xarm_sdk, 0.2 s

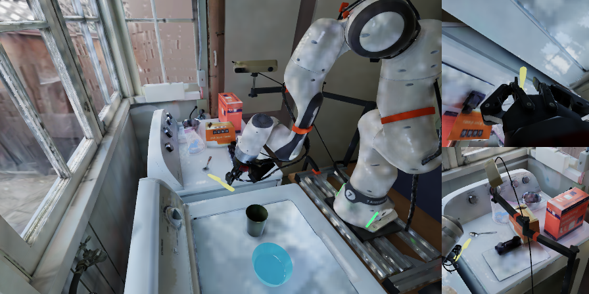R 406 -256 62, 17 -26 -95, 85 53 1, 45. Camera 619 348 665, -21 -81 -55, -97 25 0
arm.set_servo_cartesian([405.9, -256.2, 62.0, 179.3, 18.0, 121.8])
arm.set_gripper_position(437)

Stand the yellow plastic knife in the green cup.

arm.set_servo_cartesian([407.0, -256.6, 61.0, 179.2, 18.0, 121.7])
arm.set_gripper_position(438)
